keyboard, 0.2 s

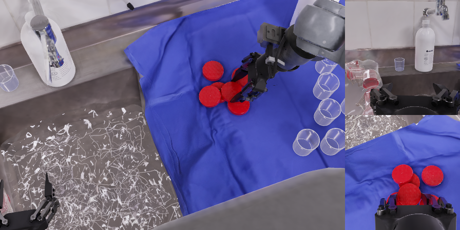R 145 954 480, -41 91 3, 8 1 100, 54. L -297 881 245, -16 27 95, 99 -1 17, 89. Camera 978, 0 92 40, 100 0 0

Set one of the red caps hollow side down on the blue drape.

R> w1 x41
